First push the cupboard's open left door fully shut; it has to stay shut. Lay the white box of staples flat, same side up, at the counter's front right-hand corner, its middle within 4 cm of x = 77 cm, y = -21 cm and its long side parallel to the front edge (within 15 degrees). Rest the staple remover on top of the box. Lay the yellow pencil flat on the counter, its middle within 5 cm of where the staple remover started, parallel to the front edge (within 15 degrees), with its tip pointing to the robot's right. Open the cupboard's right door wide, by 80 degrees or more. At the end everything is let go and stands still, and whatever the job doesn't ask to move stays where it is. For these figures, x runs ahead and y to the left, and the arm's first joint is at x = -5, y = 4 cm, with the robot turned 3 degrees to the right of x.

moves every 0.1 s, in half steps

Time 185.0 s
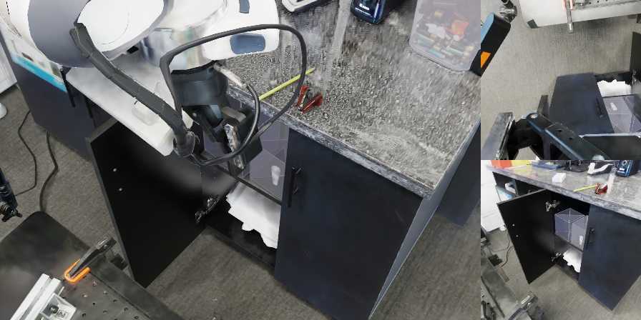C552 R489629350509600500428506569084e392558270

R489516523500508500494
R478532546500516500494
R470542561500520500495
R464550576500524500495
R462552582502526500495
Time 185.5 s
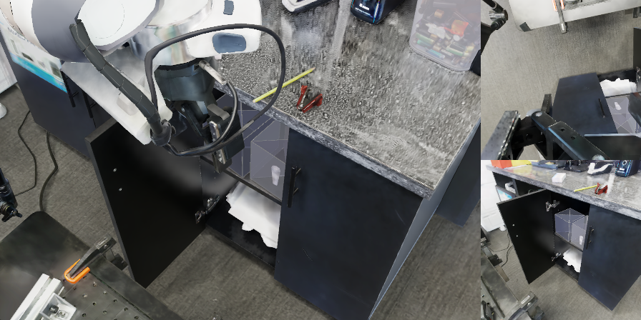C552 R485635357509600498434508575075e393557273

R464548578502524500495
R464548578502526500494
R464548580502526500495
R464546576504526500495
R464548578504526502495
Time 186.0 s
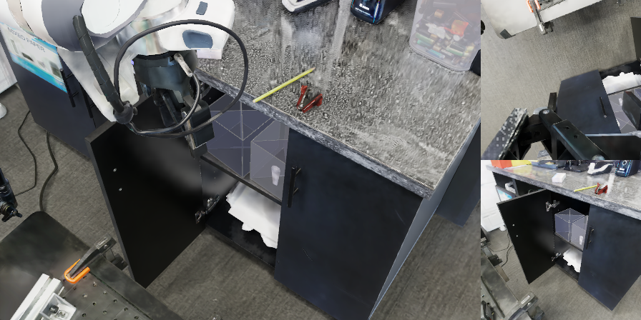C552 R479644370510599495446509584068e397555280

R462548580504528502495
R464544576504526502495
R464544580502526502494
R465544584502526502494
R467538585502526502495
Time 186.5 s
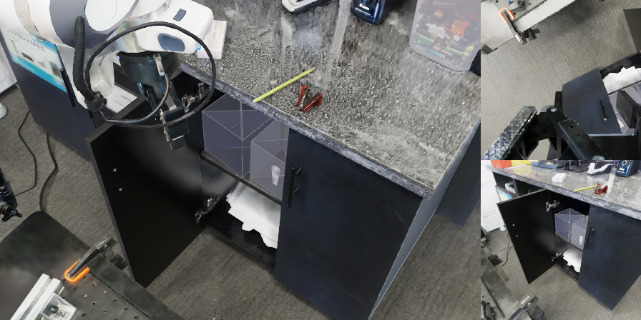C552 R472654381509599494459509591057e402555288

R467540589504526502495
R467542591502528502495
R469540585502526500495
R469542587502526500495
R471544587500526500494
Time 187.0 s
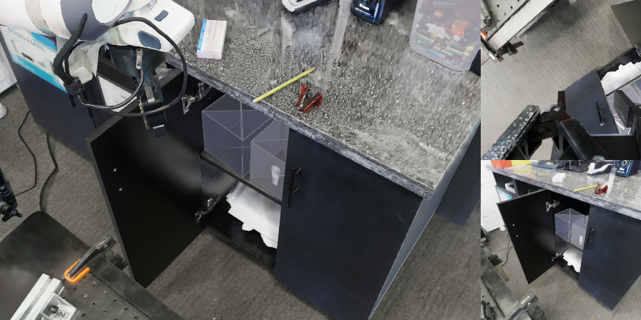C552 R465663394507600493474508596049e409555297

R476540582500524498495
R478542584500524498494
R475544588500526498495
R478540584500524498495
R475542588498524498495
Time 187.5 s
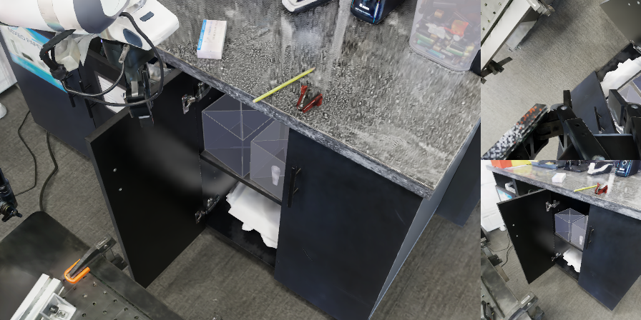C552 R458671407506600492489509599040e416558308

R473544589498526498495
R475542586500524498495
R473546587500524498494
R473546589500526498494
R475542586500524496500
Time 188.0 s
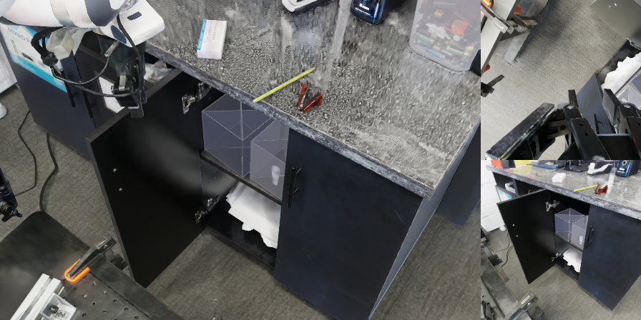C552 R452680420504599490504510599030e423563320

R473544587500524496495
R473546589500526498495
R473542585500524498495
R475544586498526498494
R477546588499526496494
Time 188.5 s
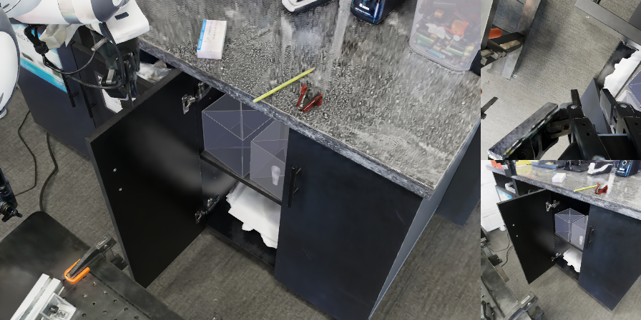C552 R445689433503599490519509598022e427571332

R478544582497526496495
R478544582497526496495
R476546584497526496495
R478542580497524496495
R478544582497524496494
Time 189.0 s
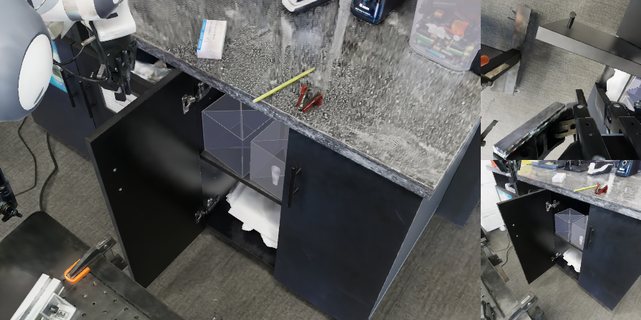C552 R439698446501599489533510594014e428581344

R478544584497526496494
R480542580497526496495
R478544584497526496495
R475546586497526496495
R476544582499526496494
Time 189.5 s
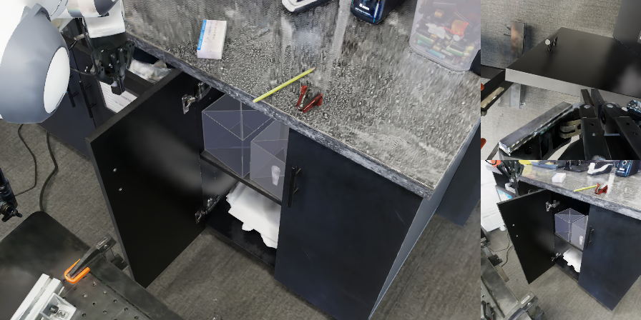C552 R433707458500599488547511588003e427595355

R479558574498522498500
R482570566498520498500
R489568555498518498500
R495576538498514500490
R501582524498510500497
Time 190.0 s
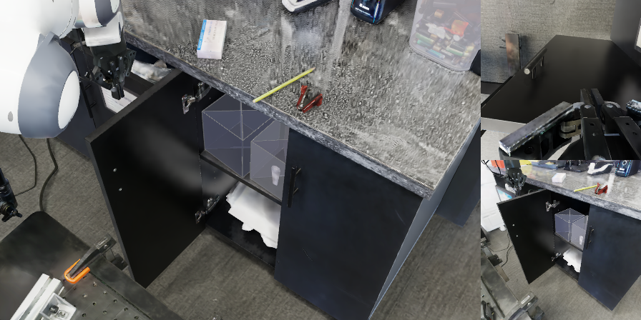C552 R430721466500599487555511583001e424609363

R504574515498506500498
R515552506
R522528501
R527506495
R530494490
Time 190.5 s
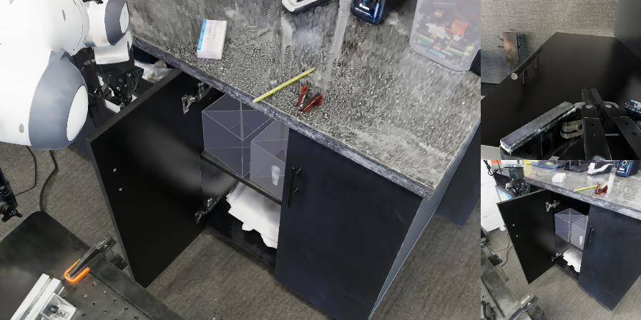C552 R433731466500599486556512582000e425616365

R528490483
R529490475
R528486469500486500500
R528482465496472498500
R533478462493460491500
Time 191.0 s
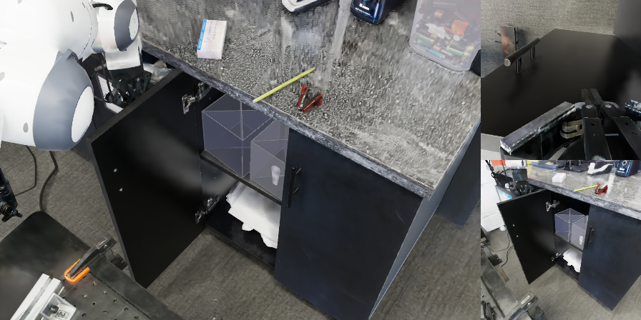C552 R438732463501599486551512585000e427615364

R539476458490454485500
R550478452489450478500
R559478449489450476500
R571478448489450474500
R579478449489448472500
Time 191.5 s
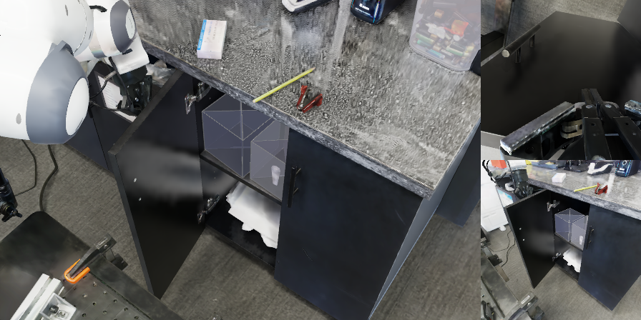C552 R445732458516597482525513596000e426611363

R590484453491448473500
R600488458493448471500
R605490465495448471500
R606492471495448471500
R605492479495448471500
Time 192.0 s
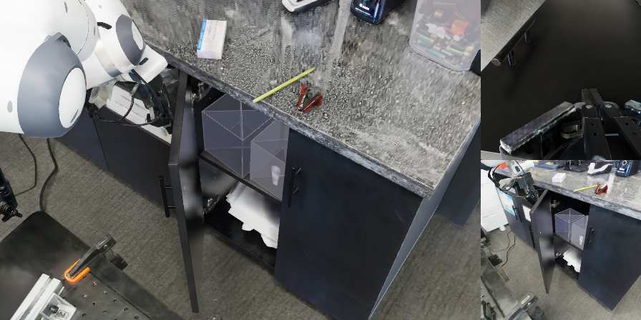C552 R462734454536592488496515599000e427608362

R602492488497450473500
R599492500499450474500
R596492508501448474500
R591494517503448474500
R586498525503448472500
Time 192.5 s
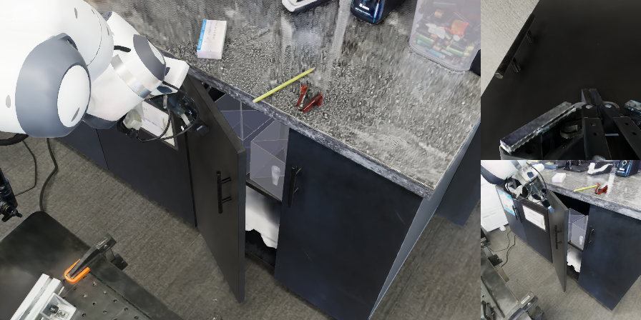C552 R480736456552586503468516593000e429608361

R575500531505450474500
R564500536505452474500
R547498530504464480500
R542494531506464481500
R538490535510466481500
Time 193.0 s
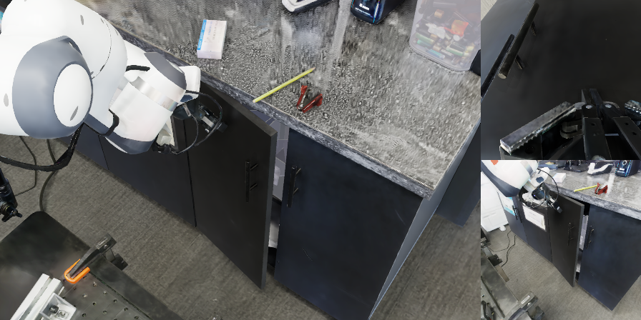C552 R489737460558579520446519582000e429611362

R532488534510470483500
R526488533512466483500
R520490535514462486500
R513492528511468489500
R511496524509482493500
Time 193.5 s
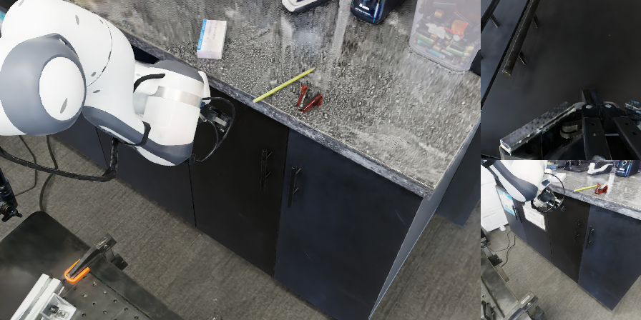C552 R494736462558573537432520570000e427613364

R507496525505490495500
R505496529504496497500
R505496529504496497500
R507494525
R509496523
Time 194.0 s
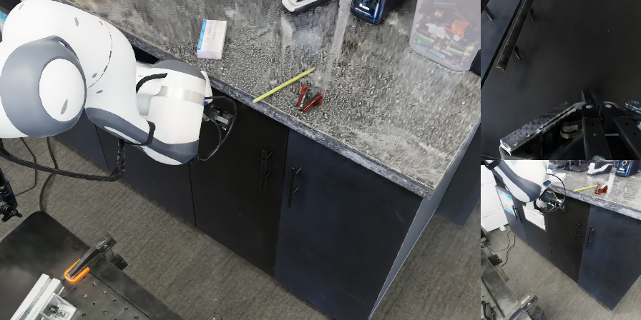C552 R494737464558571539430520569000e427615364

R509494521
R509494521
R511492522
R511492522
R511492522
R511492522
R511492522
R511492522
R491474495497502510500
R472454468492506519500
R456428448484510530500
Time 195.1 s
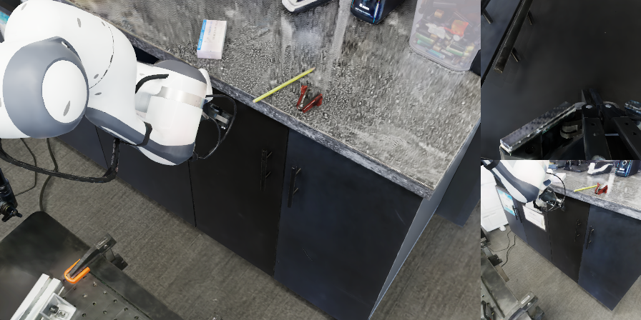C552 R493736465556574537430518569000e429613363

R445402427479510538500
R445376427477500539514
R446360435477488538506
R454356452479480536509
R460360465482476534500
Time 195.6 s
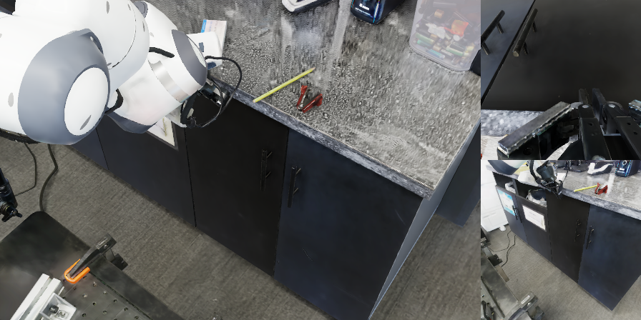C552 R488715461537588529425509566008e439595350

R464372485482472534510
R463384506481470536506
R464404532489464525520
R471420559500458514515
R474446577507456505530
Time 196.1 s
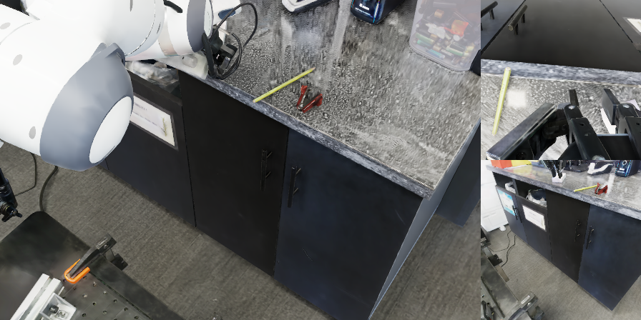C552 R485694465517594529412501548030e447588341

R475470590510458501518
R478490580508466501515
R481496588508468501517
R483496589508468501516
R483492587508470501514
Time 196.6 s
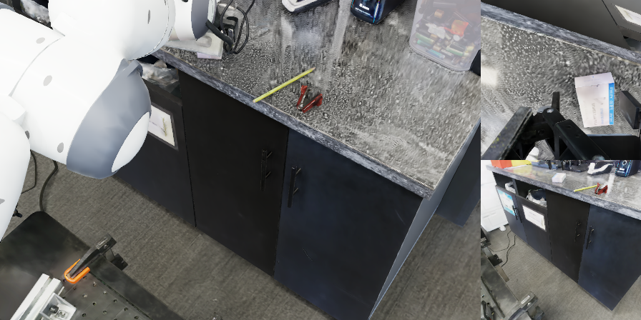C552 R483691479512592538404501527062e450595344

R486492565506478503500
R485494559506482503515
R484492550504482502515
R480492548504482502514
R478490546502484502500
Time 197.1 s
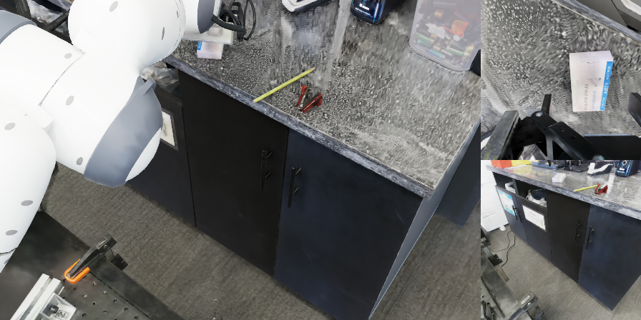C552 R483690488509590543401501517078e451603348

R479492540501488504500
R479494536501488504500
R480494534501490504500
R480494532501490504500
R480494532501490504500
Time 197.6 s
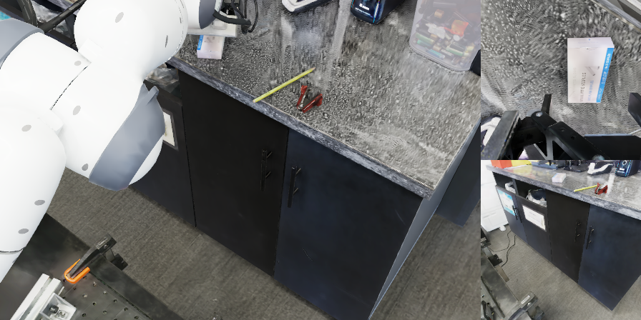C552 R483690492507589545401502511078e451607350

R479494526501490504500
R479494520500492504500
R480494514500494504500
R481494510
R479494509
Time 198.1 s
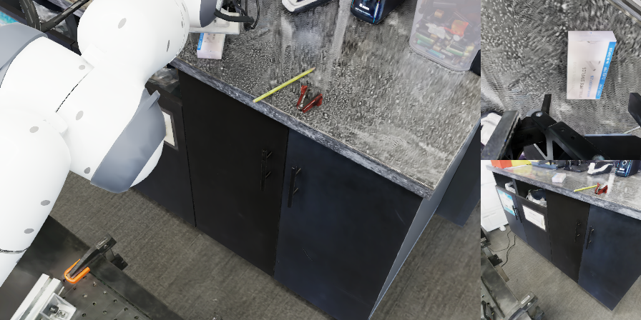C552 R483689494506589545400502509078e451609351

R479494507
R481496508
R489498507
R496500503
hold
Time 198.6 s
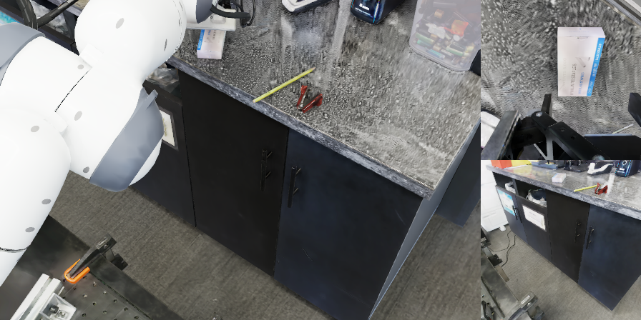C552 R480689495503589545400500507078e451610352

hold
hold
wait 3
R507526509500502500500
R514554518500504500500
R519574527
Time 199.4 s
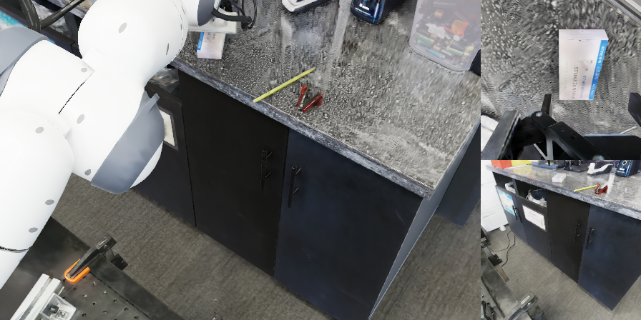C552 R481692496503589545400499508078e451613353

R519588528
R517592528
R511574522
R510552517
R508522515502502496500
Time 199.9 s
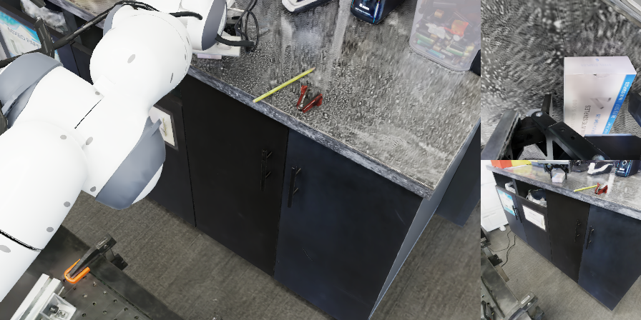C552 R482708498502590544400498509078e449625357

R508502513505502495500
R507488511503502494500
R505484509503502494500
R505488507502502496460
R504492502502502496460
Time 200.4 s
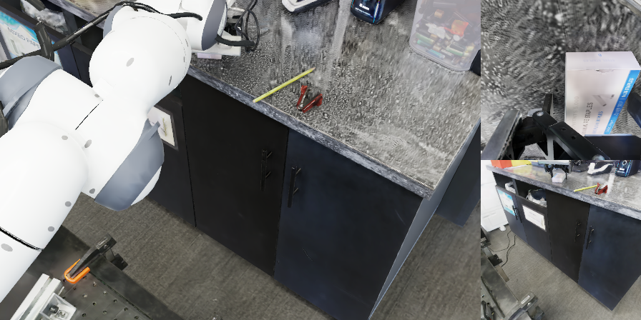C552 R483707499503589545400498509067e449627358

R504494502500502496460
R504496502500502496460
R504496500500502496460
R504496500500502496460
R502496500500502496460
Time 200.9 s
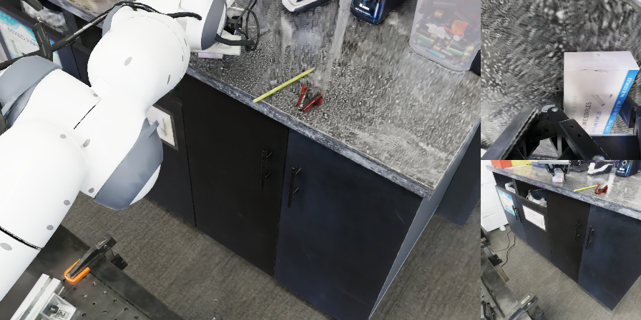C552 R483707500504589545400500509055e448627358

R502496498
R500496498
R500496496
R500496496
R499486496
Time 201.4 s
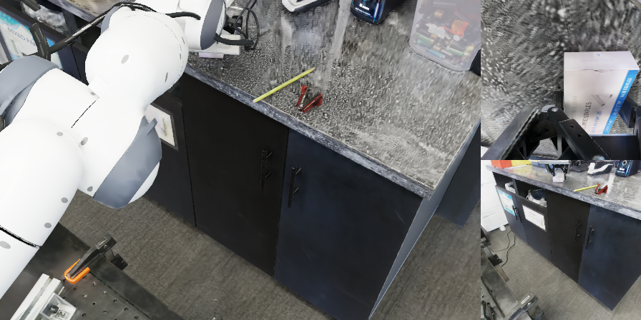C552 R483707500505589545401501510055e448627358

R499476496
R496454498
R495434495
R493418493
R491408489
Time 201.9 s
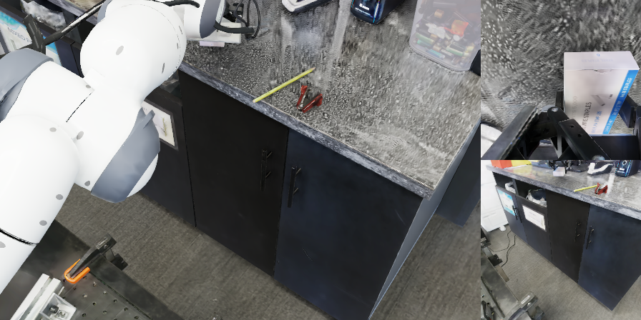C552 R484698501506588547401502511055e448623358

R492432487496498503490
R492460485496498503490
R492488485496498503490
R492504485495498505490
R494508487497498506490
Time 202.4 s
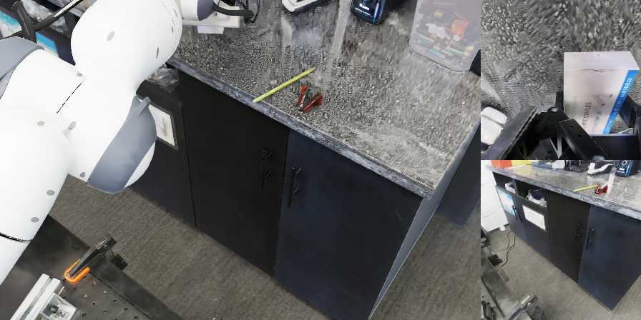C552 R484691501506589546401502511055e447618357

R495504489
R495498491
R495494495
R494492497
R496494500
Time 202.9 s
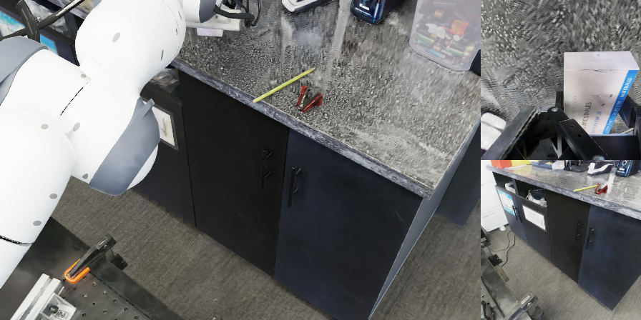C552 R483691500504589545401499511055e448618356

hold
hold
hold
hold
hold
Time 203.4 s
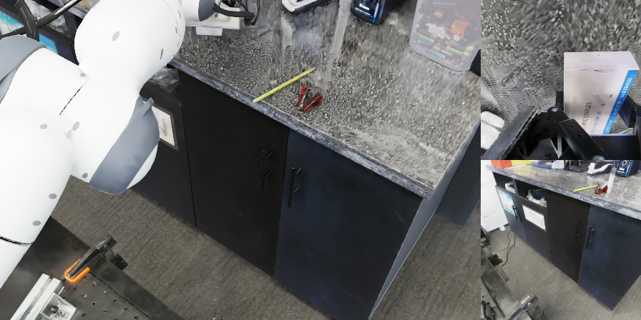C552 R483691499504589545400500510055e448617356

hold
R525502481500514500490
R547502461500528500490
R552502456502532500490
R563498443502540500490
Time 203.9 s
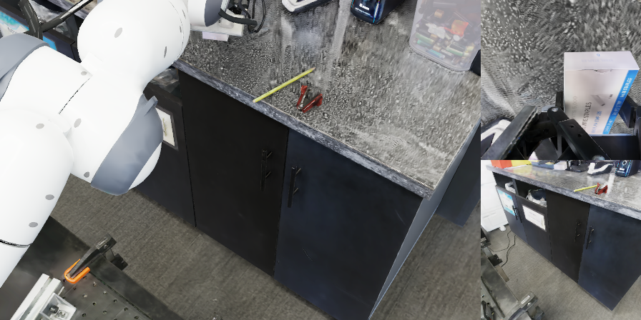C552 R488692496507589544402499519055e450614354

R566496438502544500490
R555494444502538498490
R558492441502540498490
R560492439502544498490
R551492448502538498490
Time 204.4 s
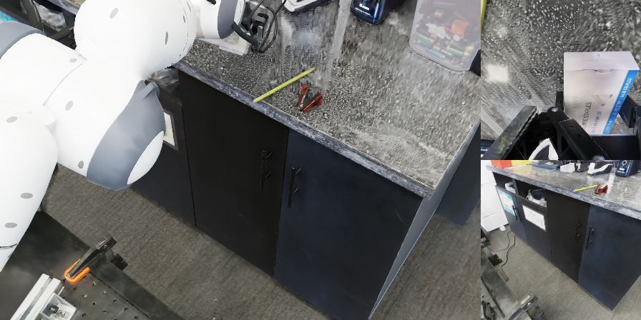C552 R500692485517590541410498543055e452606349

R555492446504540499490
R559490445504542499490
R552490454504538499490
R554490450504540499490
R556488451506542499490
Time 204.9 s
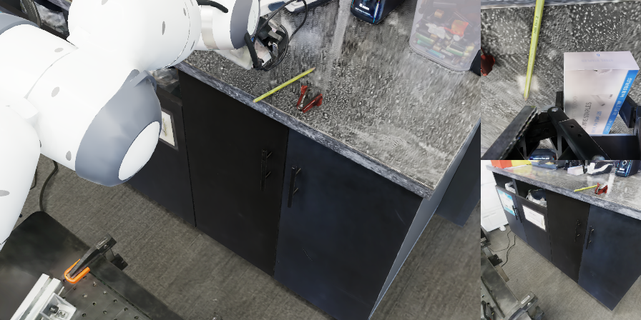C552 R512693474525590536423497563055e452600346

R547488459506536497490
R552488458506538497490
R554488456504542497490
R545486463504538497490
R549486462504538497490
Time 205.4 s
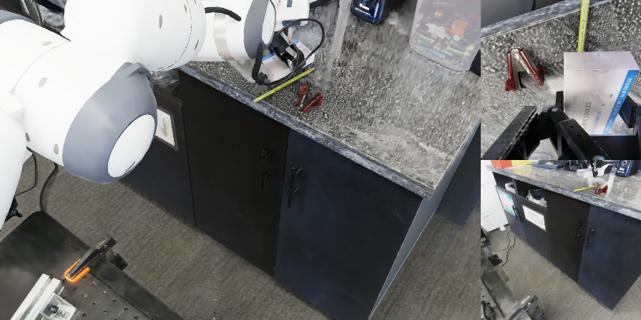C552 R523693463532590529440495580055e451597345

R552486458504540497490
R545488463504536499490
R550488458504540499490
R552490456504542499490
R543488463502538496490
